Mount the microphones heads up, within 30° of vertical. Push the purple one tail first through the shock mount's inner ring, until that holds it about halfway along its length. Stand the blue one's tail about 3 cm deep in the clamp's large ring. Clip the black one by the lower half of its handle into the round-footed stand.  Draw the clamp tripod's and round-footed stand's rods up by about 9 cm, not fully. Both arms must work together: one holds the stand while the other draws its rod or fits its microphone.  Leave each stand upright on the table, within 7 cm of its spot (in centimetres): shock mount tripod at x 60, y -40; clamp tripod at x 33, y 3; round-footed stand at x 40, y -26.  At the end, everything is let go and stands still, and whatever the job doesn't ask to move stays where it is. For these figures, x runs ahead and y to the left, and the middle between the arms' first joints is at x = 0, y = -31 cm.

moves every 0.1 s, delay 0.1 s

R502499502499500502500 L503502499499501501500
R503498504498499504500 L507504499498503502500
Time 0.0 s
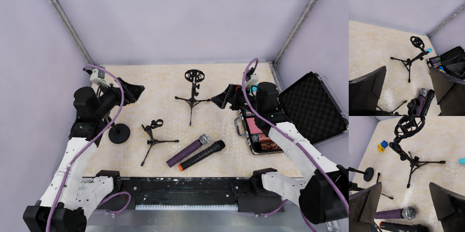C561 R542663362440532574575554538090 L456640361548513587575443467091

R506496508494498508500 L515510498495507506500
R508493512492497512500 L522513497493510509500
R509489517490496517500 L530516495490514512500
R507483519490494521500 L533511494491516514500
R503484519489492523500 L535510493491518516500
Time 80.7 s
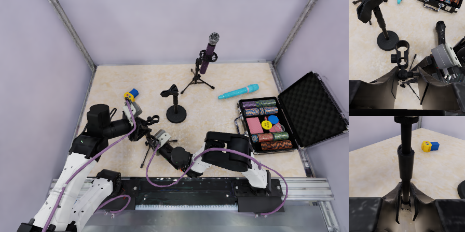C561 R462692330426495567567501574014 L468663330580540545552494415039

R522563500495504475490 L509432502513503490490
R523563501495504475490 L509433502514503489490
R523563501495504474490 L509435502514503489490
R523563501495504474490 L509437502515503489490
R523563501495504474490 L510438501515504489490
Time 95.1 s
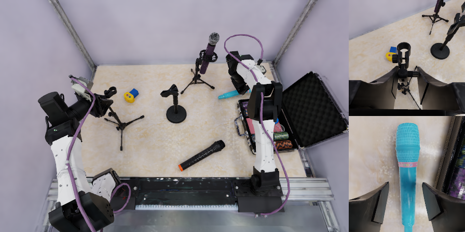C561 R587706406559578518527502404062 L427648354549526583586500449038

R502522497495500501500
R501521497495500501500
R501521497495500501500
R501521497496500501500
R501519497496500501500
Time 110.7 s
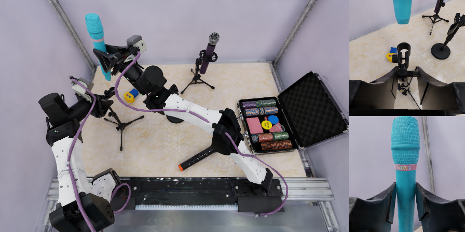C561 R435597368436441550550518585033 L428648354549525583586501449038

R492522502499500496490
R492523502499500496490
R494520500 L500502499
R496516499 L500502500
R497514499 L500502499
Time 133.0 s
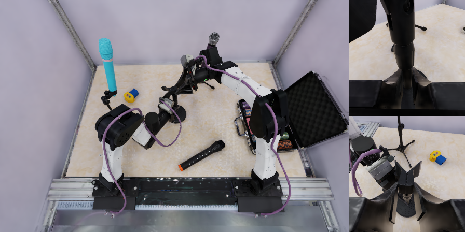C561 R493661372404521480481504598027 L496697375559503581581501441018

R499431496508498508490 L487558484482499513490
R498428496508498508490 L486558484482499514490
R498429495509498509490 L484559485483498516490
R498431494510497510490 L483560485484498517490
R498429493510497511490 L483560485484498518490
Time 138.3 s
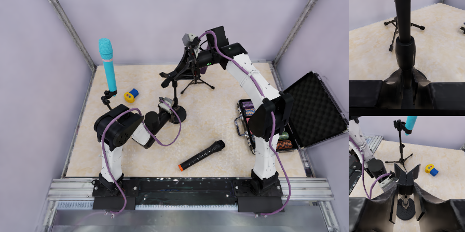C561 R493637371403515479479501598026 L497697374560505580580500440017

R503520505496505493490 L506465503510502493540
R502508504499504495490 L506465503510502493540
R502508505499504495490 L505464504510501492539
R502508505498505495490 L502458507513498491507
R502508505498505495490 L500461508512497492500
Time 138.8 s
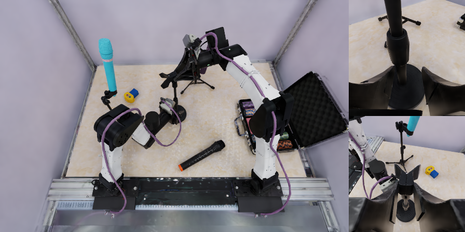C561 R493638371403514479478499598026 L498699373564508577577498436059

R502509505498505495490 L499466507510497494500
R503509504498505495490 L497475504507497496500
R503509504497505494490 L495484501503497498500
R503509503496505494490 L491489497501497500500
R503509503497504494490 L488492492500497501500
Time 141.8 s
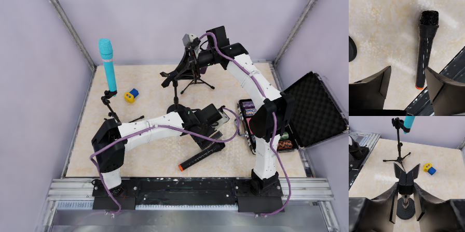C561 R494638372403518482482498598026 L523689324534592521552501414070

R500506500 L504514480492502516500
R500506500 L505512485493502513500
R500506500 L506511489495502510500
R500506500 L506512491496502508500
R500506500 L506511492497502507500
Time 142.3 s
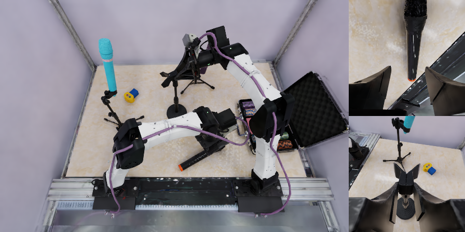C561 R494638372403518482482498598026 L525692316517598509549500413070

R499506500 L506509495498501505500
R499506500 L508509496499501504500
R500506500 L507510496499501504500
R500506500 L509511496499501505500
R500506500 L509511497499501504500
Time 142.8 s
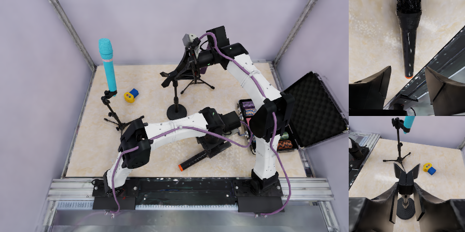C561 R494638372403518482482498598026 L526693314513599506548499412070

R500506500 L507510499500501503500
R499506500 L504509500
R499506500 L504507502
R500506500 L505507502
R500506500 L506507503
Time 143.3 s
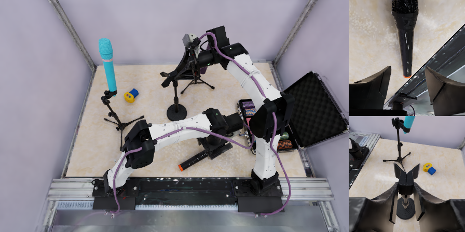C561 R494638372403518482482498598026 L527694313511599504548499412070

R500506500 L505507503
R499506500 L504506503
R499506500 L503503503
R500506500 L503500503
R500506500 L503500502
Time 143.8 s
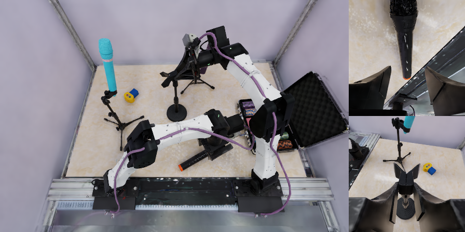C561 R494638372403518482482498598026 L528695313509599504548499412070

R500506500 L503500502
R500506500 L502500502
R500506500
R499506500
R499505500
R500506500
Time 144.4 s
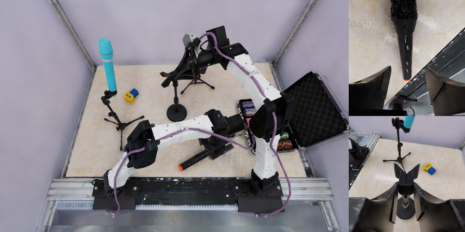C561 R494638372403518482482498598026 L528695313511599505548499412070

R500506500
R499506500 L499504501500500500493
R500506500 L499508502500500500493
R500506500 L499517503500500500494
R500506500 L498527504
R499506500 L496539504
R499505500 L496545505
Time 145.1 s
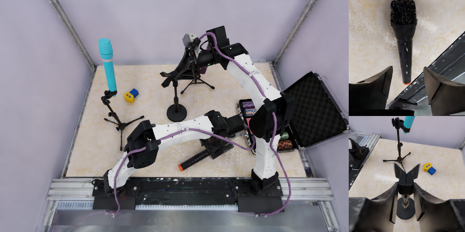C561 R494638372403518482482498598026 L530698314513599506548499412064

R499505500 L498545504
R500506500 L499542504
R499506500 L499532504
R499506500 L498526504
R499506500 L495518503
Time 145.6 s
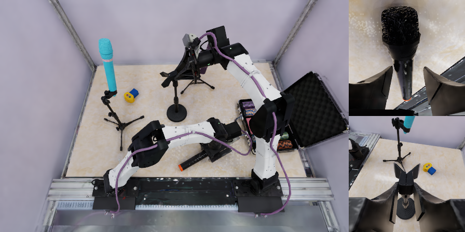C561 R494638372403518482482498598026 L531711314512599506547499412064

R500506500 L494514503
R500506500 L491511502
R500506500 L490510501498500503500
R500506500 L489509501498500504477
R499506500 L489509501498500504477
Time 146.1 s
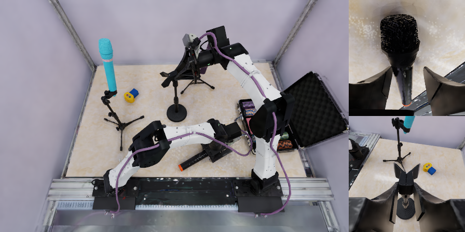C561 R494638372403518482482498598026 L532713315514599506547499412061

R499506500 L489509501498500503483
R499506500 L491506500498500503500
R500506500 L494503500
R500506499
R500506500 L500498500
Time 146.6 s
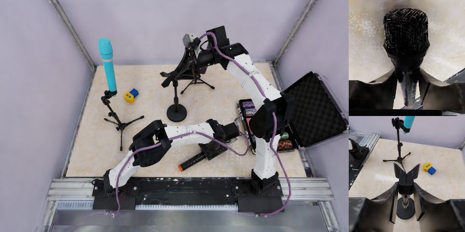C561 R494638372403518482482498598026 L530716315510599505547499412041

R500506500 L500498500
R499506500 L500498500
R499506500
R499506500
R500506500 L500498500
R500506499 L501498500501500500492
R500506500 L502498500501500499492
R499506500 L502498501501500499494
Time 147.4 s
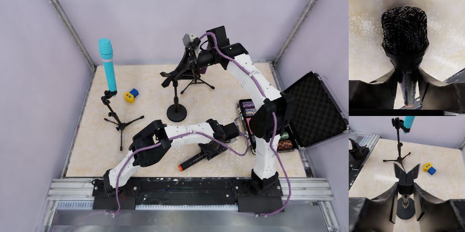C561 R494638372403518482482499598026 L529716315510599504547499412038

R499506500 L503498500
R499506500 L503498500
R499506500 L502498500
R500506500 L502498500500500499490
R500506500 L502498500
R500506500 L502498500
R499506500 L502498500
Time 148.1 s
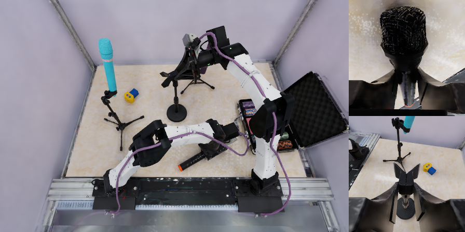C561 R494638372403518482482499598026 L529716315510599504547499412037

R499506500 L502498500
R499506500 L502496500
R499506500 L502494500
R500506499 L502486500
R500506500 L502477500
R499506499 L499462503501499498490
R500506500 L495451504502498497490
R500506500 L485440510505496493490
R500506500 L478428517508493489490
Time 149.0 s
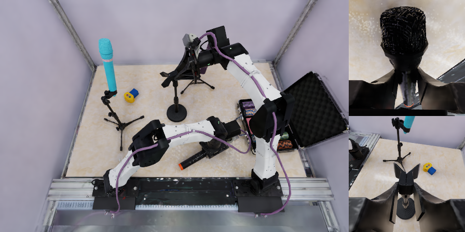C561 R494638372403518482482499598026 L529710315510599505547499412037

R499506500 L468424525511490484490
R499506500 L458430528513488483490
R499506500 L453444528514488483490
R500506500 L456454528516488481490
R500506500 L460460526517489479490
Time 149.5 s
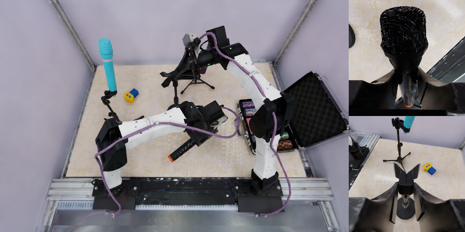C561 R494638372403518482482499598026 L516684323527594519556500417037

R499506499 L461462525518490477490
R499506500 L465464523519492477490
R499506500 L469467522519493477490
R500506499 L479474519516495481490
R499506499 L480476518516496482490
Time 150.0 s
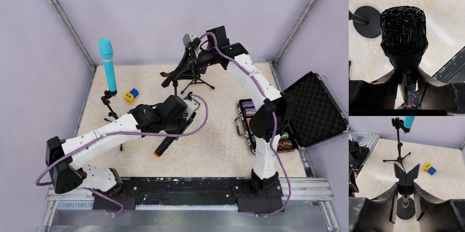C561 R494638372403518482482499598026 L497671329544581539567500426037

R499506500 L478477518517496481490
R499506499 L482482514515497484490
R499506499 L479476514517496482490
R500506500 L481471515519497480490
R499506500 L487479514515498483490
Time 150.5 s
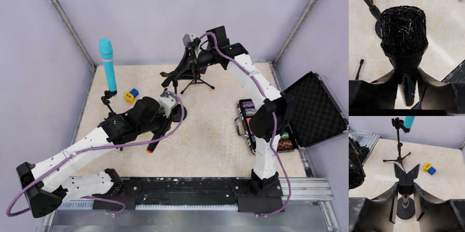C561 R494638372403518482482499598026 L485665333552566554572500431037

R499506499 L484476516517497482490
R499506500 L486471518519498481490
R500506500 L480471521521496479490
R500506500 L478464523523495477490
R499506500 L483457527525496476490
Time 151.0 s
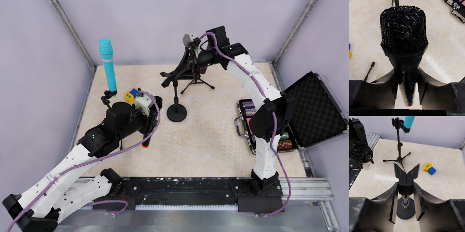C561 R494638372403518482482499598026 L473659337555546569579497439037

R499506500 L487454530525497477490
R499505500 L491451534525497477490
R499506500 L493447535525497476490
R499506500 L497444539525497476490
R499506500 L498441542525496475490
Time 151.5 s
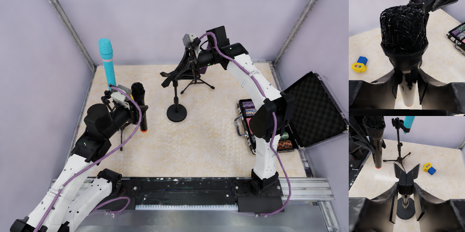C561 R494638372403518482482499598026 L463647348553516583585491448037

R499506499 L502439545524497476490
R499506499 L504437545524496476490
R500506500 L506438539522497478490
R499506499 L507434534522497480490
R499506499 L506430522522497483490
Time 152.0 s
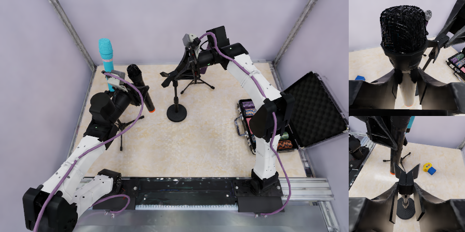C561 R494638372403518482482499598026 L464641368548497587585478452037

R499506500 L505432513521498486490
R500506500 L503446504518499489490
R500506499 L503458499514500492490
R499506499 L503466498512500494490
R499506500 L503469497511500494490
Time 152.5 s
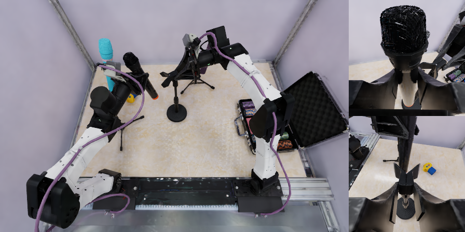C561 R494638372403518482482499598026 L465631372545485588585476453037

R499506500 L503470497510500495490
R500506499 L502470498510500495490
R500506499 L502473498510500495490
R499506499 L500477498508500496490
R499506499 L500485498506500498490
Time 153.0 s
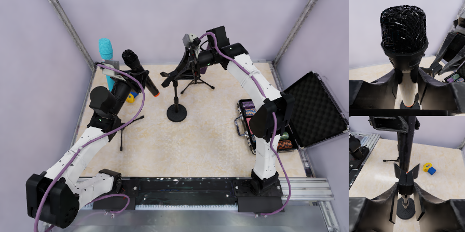C561 R494638372403518482482499598026 L465626372544479587584476451037

R499506499 L500492499503500499490
R499506499 L500496499
R500506499
R500506500
R500506499
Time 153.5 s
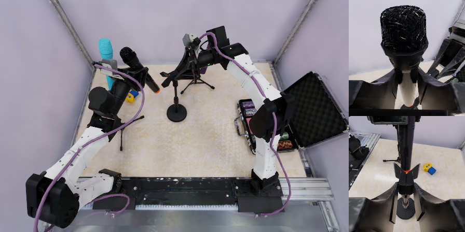C561 R494638372403518482482499598026 L465623372544474586584476450037

R499506500
R499506500
R499506500
R499506500
R500506500
R499506499 L500502500
R499506499 L500502500
R499506500 L500502500
R500506499 L500502500
R500506499
R500506499
R499506500
R499506500
R500506499
R499506499 L502499500
R500506500 L503499501
R499506499 L508499503501500501490
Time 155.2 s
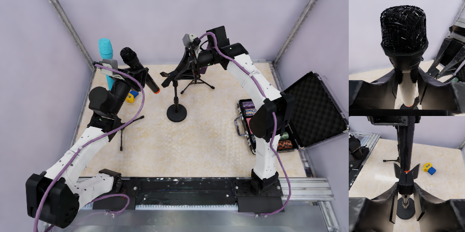C561 R494638372403518482482499598026 L466623372544475586583476450037

R499506499 L510498505
R500506500 L514499507500499502490
R499506499 L515500509500499503490
R499506499 L515500510500498503490
R499506499 L514501510500498503490
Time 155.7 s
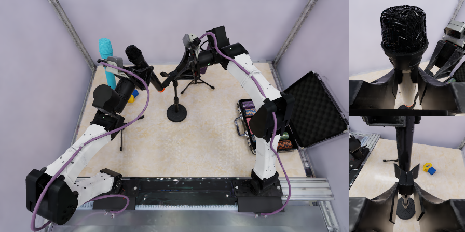C561 R494638372403518482482499598026 L471621372546474585582477448037

R500506499 L508503508500498503490
R500506499 L506504507499498503490
R499506499 L505503506499497502490
R500506499 L508502506
R499506499 L510502506
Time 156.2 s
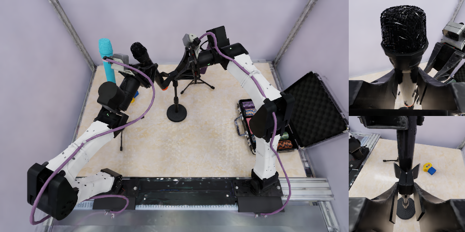C561 R494638372403518482482499598026 L475620373545474585583477449037

R500506500 L508504507
R500506499 L505504507499498503490
R500506499 L504504506
R499506500 L504504505
R499506500 L503505505
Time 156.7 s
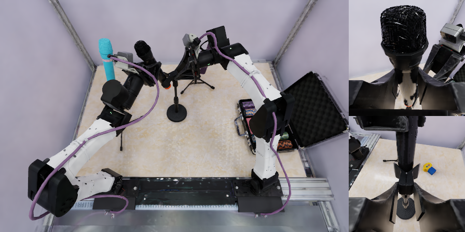C561 R494638372403518482482499598026 L478619374545474586583478450037

R499506500 L502506505
R499506500 L501507505
R499506500 L501506505
R499506500 L501506504
R499506500 L501505504
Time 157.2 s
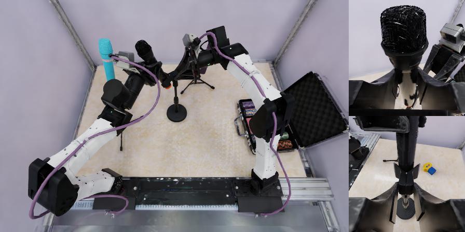C561 R494638372403518482482499598026 L478619374545475586584478450037

R500506500 L500503502
R499506500
R499506500
R499506500
R500491499502499502490
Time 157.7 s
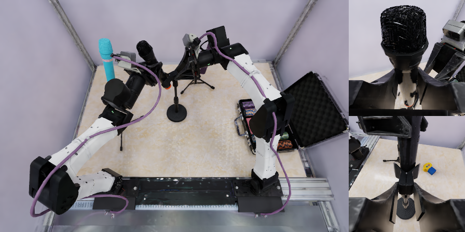C561 R494638372403518482482499598026 L479620375545476586584479451037

R500477499507498504490
R500477499507499504490
R500478499506498504490
R499487499504499502540
R499496500500500500540
R498495500501499501540
R497493500502499502522
